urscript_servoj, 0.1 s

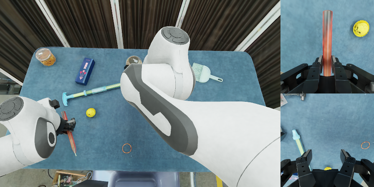R joints 13 6 11 -124 14 132 47, 494 16 212, -4 20 -98, -97 -22 0, 60. L joints 32 -16 -21 -168 -16 151 -50, 316 329 108, -1 -4 -100, 52 -85 2, 18. Camera 240 13 813, 38 2 -93, 9 -100 2
servoj([0.2310, 0.1131, 0.1996, -2.1696, 0.2471, 2.3087, 0.8289]) # right
rq_move(75) # right
servoj([0.5592, -0.2841, -0.3625, -2.9344, -0.2729, 2.6319, -0.8761]) # left
rq_move(202) # left

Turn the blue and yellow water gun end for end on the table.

servoj([0.2604, 0.3926, 0.2309, -1.8835, 0.2658, 2.3002, 0.8117]) # right
servoj([0.5846, -0.3089, -0.3660, -2.9532, -0.2336, 2.6536, -0.8776]) # left
rq_move(255) # left
